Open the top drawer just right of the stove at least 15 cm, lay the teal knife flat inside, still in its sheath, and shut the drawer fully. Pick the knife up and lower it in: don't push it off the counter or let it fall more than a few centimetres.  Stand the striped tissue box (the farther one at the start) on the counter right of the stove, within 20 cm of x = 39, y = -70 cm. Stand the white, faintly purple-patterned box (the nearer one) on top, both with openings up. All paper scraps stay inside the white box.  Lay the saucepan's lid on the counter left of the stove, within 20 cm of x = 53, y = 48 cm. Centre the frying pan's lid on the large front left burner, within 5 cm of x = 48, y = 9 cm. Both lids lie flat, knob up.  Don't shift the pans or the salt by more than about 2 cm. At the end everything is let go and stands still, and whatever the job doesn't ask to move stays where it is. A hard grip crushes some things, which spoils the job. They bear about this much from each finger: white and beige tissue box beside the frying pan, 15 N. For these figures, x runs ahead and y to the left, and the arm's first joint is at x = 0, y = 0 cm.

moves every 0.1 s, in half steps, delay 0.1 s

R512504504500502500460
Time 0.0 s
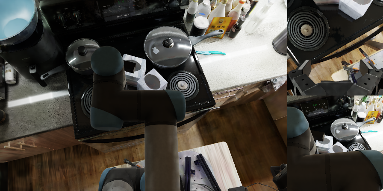C570 R475679311498600503596502473085

R523508510500506500460
R559520524500514500460
R591532535498520501490
R634548550498530501469
R668562560498536501483
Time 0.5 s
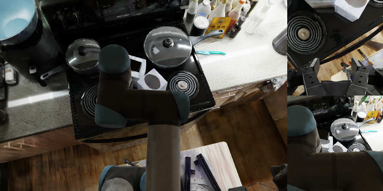C570 R481680314499600504595502469051

R693572570498542501495
R708576575496546500495
R715580576496548500500
R720582577496548501500
R721582576496548501500
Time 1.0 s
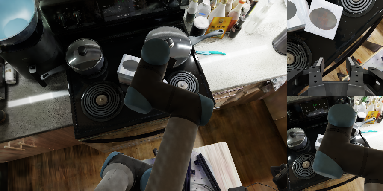C570 R509690325500600503586502449040

R721584576496548501500
R721588574499548503500
R721590574499548503500
R718598569503546503500
R717604565504546505500
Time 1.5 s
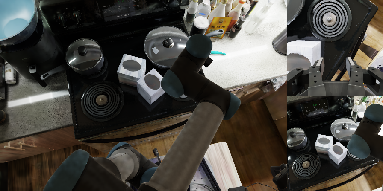C570 R542702338500600502571502429040

R714614557509544507500
R712620552512542508500
R709630544515540511500
R704638538520538512500
R699648529522536513500
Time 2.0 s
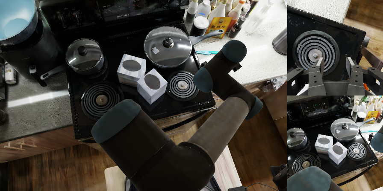C570 R574718347497600508553508416040

R694656522525534514500
R686664515529532514500
R682670508532530515500
R673676498534526516500
R667682492539524517500
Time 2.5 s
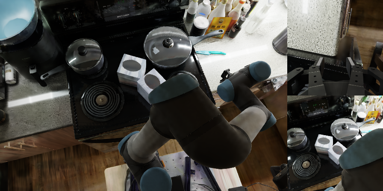C570 R603741351493597522537523410040

R647672487536520516500
R631662483536518514500
R601630484529514512500
R576602485523510508500
R547568488516506507500
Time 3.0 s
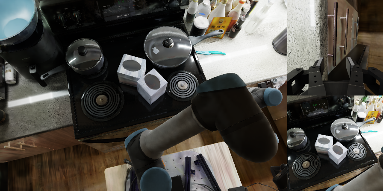C570 R624765350489591541525542413040

R527542492510504503500
R513524495
R507514495
R503510497
R500506496
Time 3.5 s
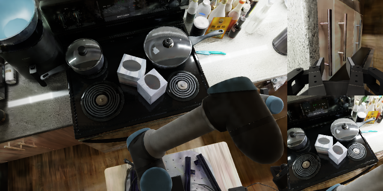C570 R629771349489588546523547415040

R499506496
R499504498
hold
hold
hold
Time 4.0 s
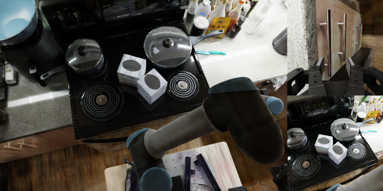C570 R629772348489588546523547415040

hold
hold
R498508505505500502483
R496518512510500505483
R496542527527500509483
R495564543541500512490
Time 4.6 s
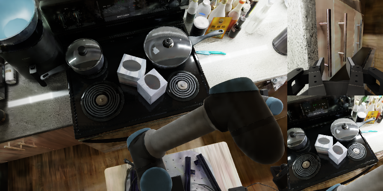C570 R629773349488587547522549416033

R496584555553500514500
R498596565562500514500
R497588563559500513500
R497578557555500513500
R496560549545500510500
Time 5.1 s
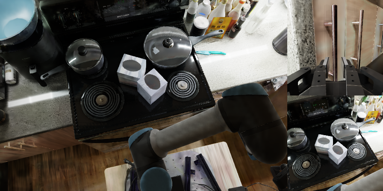C570 R628785357482571568518570431023

R495546543538500509500
R496534538531500507500
R496526534528500506500
R497516525519500505500
R500510517514500503500
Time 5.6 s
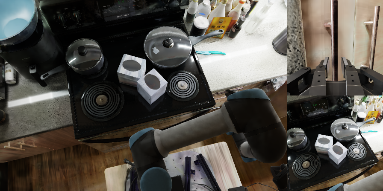C570 R627793364479555581514583446023

R502504510507500502500
R502500506
R503500503
hold
hold
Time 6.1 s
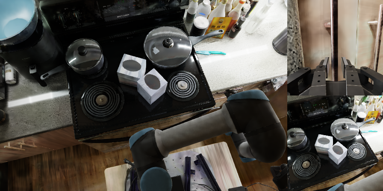C570 R626794365478552583513586450023

hold
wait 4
R500500496495500498493
R501500491490500497493
R504500477476500494493
R508498465466500490490
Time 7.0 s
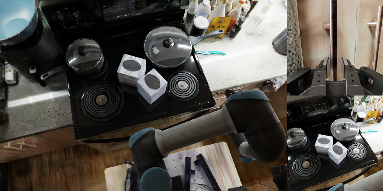C570 R627794365478553582513585449020

R514498443452500487500
R519500422442500484500
R523500405436500485500
R524502392433500483500
R526502386433500483500
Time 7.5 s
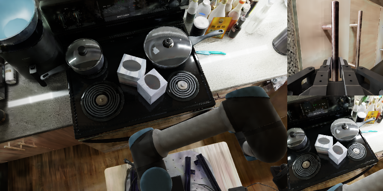C570 R630794357483572567518570431013

R525502385433500483500
R520502399443500486500
R514500417453500489500
R510486438469500493500
R506474457481500497500
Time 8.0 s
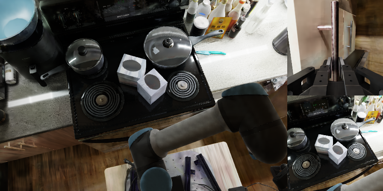C570 R634794341490590542523544413013

R502444471486500497527
R501418480486498497527
R498394494479500495527
R495374510474500493527
R489390537471500492514
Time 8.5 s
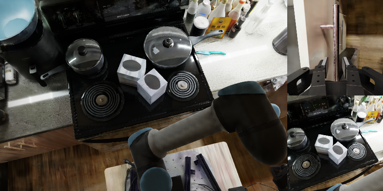C570 R634786337491594533523535409033

R482408559468500491500
R483452565473498491500
R483490565478498494500
R487528548487498494500
R491558532492500497500
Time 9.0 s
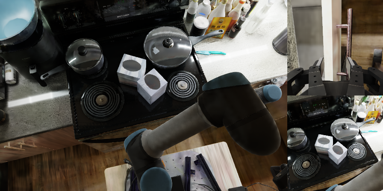C570 R632776344495598520524520405040

R496560512
R499554496495500498500
R502538484
R505524474493498498500
R510512460490498497500
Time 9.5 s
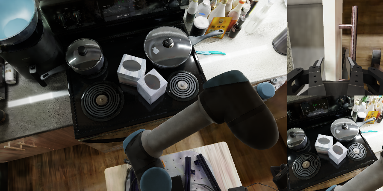C570 R632784346496599517525517405040

R512508444488500498500
R518506420484500498500
R522504399481500497500
R526500386479500495500
R529498377479500495500
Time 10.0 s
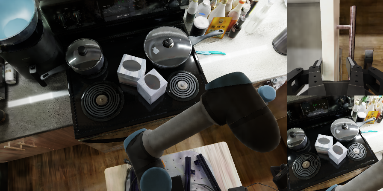C570 R634785338497599511525511404040

R526496391481500495500
R521496406483500496500
R513494435488500498500
R509494458493500498500
R503494475
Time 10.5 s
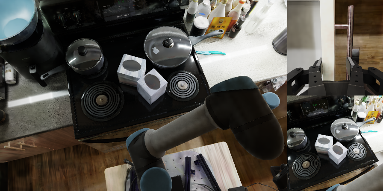C570 R638786323500600502526502403040

R501494487
R501494491
R500494494
R500494494
R500496496
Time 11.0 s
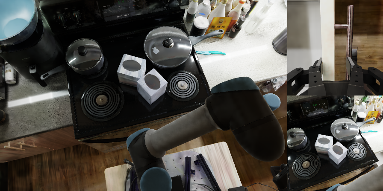C570 R638785321500600500526501403040

hold
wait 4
R500488504
R498476507
R497446519
R495420530
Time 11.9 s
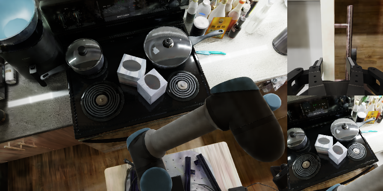C570 R638784321500600500525500403040

R486404568
R480394601
R470392641
R464394669
R456398689502500499500
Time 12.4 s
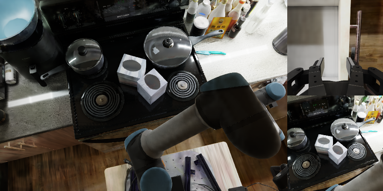C570 R636771331499600500525500403040

R451404702504502500500
R444414711508502503500
R437424716510504505500
R430440719514504507500
R424454721517506510500
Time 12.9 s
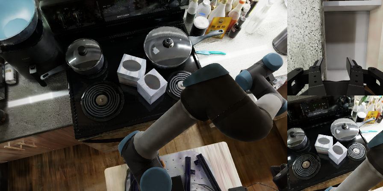C570 R630756360499600503524503403040

R418468722520506513500
R415478721523508515500
R419486702521508515500
R424490683520508513500
R438496643515506511500
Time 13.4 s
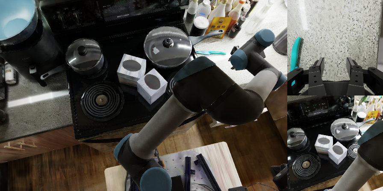C570 R619750392494599513520514403040

R451500610512504508500
R467504573507502506500
R477506546
R485508527
R487510516
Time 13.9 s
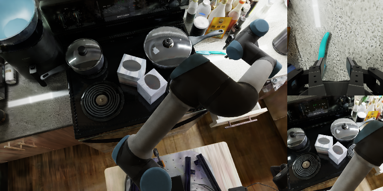C570 R613748407491598519517520404040

R489510511
R490510508
R492510507
R495508504
R497504503
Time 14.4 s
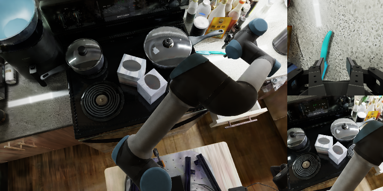C570 R612749408490598519517521404040

hold
hold
hold
R501498497
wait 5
R502498499
R504496499
R504496499
R504496499
R502496499
hold
hold
hold
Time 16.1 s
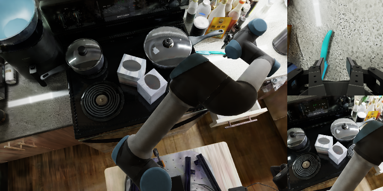C570 R611750408490598519517521404040

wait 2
R502508506498504501494
R505516513496508500494
R513538527487518501494
R516560541481528501490
R517572547477532503500
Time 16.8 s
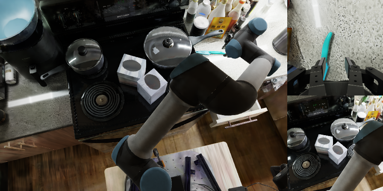C570 R613750409491598518513519403035

R516580552475534503500
R509574544480526504500
R502568538486520501500
R495562530490512502500
R491558525494506500500
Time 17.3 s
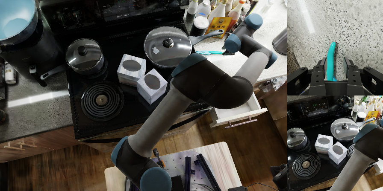C570 R616760416492599509498509400030

R487552520
R486548519
R488538513
R489528511
R492522507
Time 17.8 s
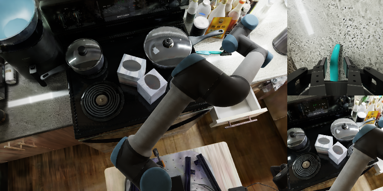C570 R615765418492599508496507400030

R493518505
R493514505501500502470
R494508502501500502470
R498504501500500500470
hold
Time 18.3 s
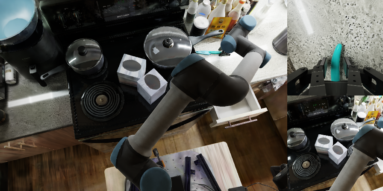C570 R614768419492599507496507400024

R500498500500500500482
R499498498500500500482
R499498498500500500482
hold
R504486494
R506474489
R512452476
R519430462
R533426437500498500490
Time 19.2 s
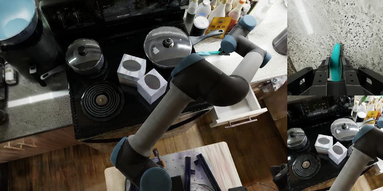C570 R614766418492599507496507400018

R544428416498496501490
R562448379497490499490
R575466348496484500490
R588480321496480500490
R596490303495476498490
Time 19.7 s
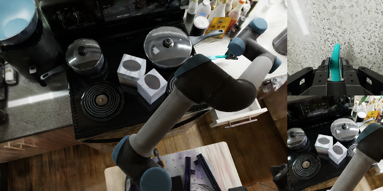C570 R621759405491599506500506400018

R601494292495474498490
R603496287495474498490
R604498285495472498490
R604500285495472498490
R593520306495476498490
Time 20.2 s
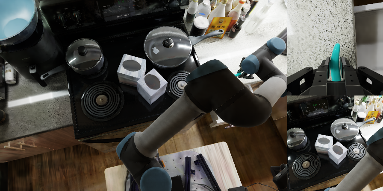C570 R635760375491600501514503401018

R584540327496478500490
R563578372497484499490
R546610409497490499490
R529640443499494498490
R516662466
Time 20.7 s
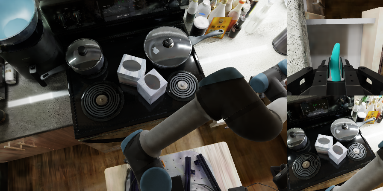C570 R646769352491600498524501403018

R509664479
R503658486
R503634490
R501612491
R502588493
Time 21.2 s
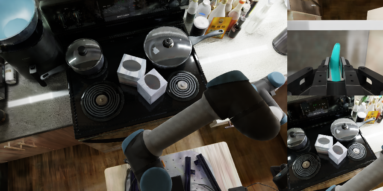C570 R647792349492600498525500403018

R504570494
R505546496
R507528495
R507514495
R507506495
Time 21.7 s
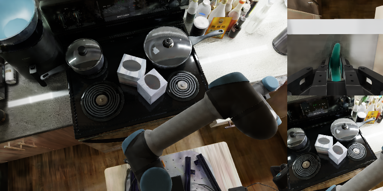C570 R647802349492600498525500403018

R507502495
R506498498
R504498499
hold
hold
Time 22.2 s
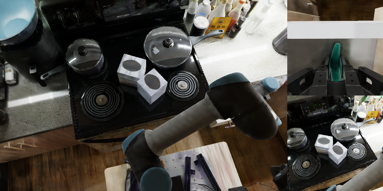C570 R648802349492600498525500403018

hold
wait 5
R498498501500500500514
R498498501500500500512
R498498501500500500512
R498498501500500500512
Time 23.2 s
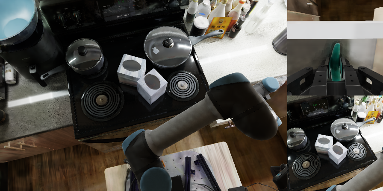C570 R648802348492600498525500403020

R498484501500500500508
R498470501
R499432503
R501398502
R501360502
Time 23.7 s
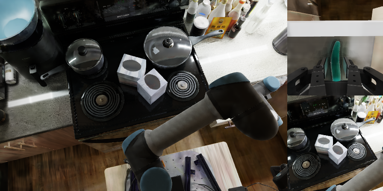C570 R648799348492600498525500403030

R498334501
R497342486497500499478
R495356470497500497478
R489398429491500495478
R488434393488498492490
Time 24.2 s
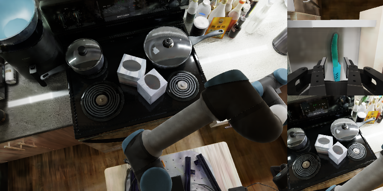C570 R648777347492600497525499403023

R485466353485498489491
R484486328483498485500
R481498312481500484500
R481504305480500482500
R483524326483500485500
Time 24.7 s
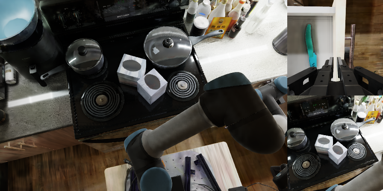C570 R645772326498599490526490404008

R484542350484500487500
R488570393490500491500
R492592430493500492500
R495606461
R496616480
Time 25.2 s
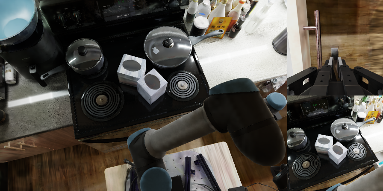C570 R643779306504598483525482405008

R495598498503500501500
R494576507
R492552518510500505500
R492534524512500504500
R491522538519500505500
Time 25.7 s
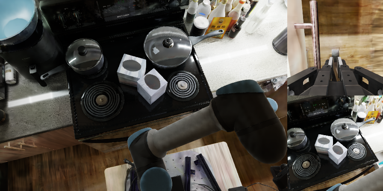C570 R642791306504599484525483405008

R491518547524500506500
R484516569534500510500
R479518588543500511500
R472520610551500514500
R468522625558500516500
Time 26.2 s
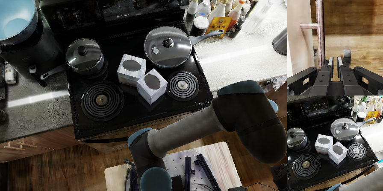C570 R640793315501600498525498403008

R463522635562500516500
R461522640563500518500
R463520639562500516500
R464518637560500517500
R465518630555500515500
